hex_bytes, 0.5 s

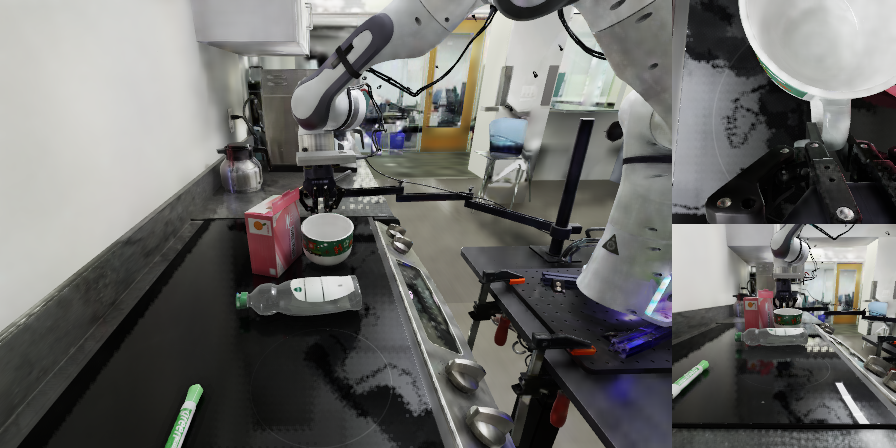R -37 339 782, 6 97 -22, -98 2 -18, 18. Camera 403, 0 40 91, 100 0 0

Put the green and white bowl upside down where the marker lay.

AA16DC4B081D6756F9FFE
